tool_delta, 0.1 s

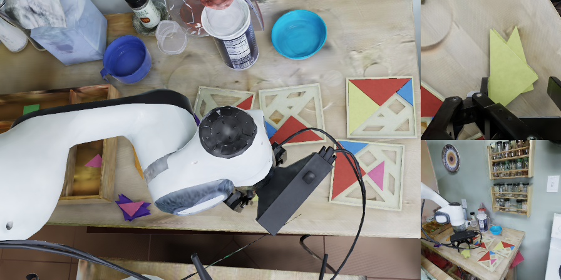R -92 827 164, 0 100 0, -69 0 -73, 70. Camera 856, -22 93 30, 97 23 0

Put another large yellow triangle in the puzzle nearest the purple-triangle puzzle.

R501500505501500500499
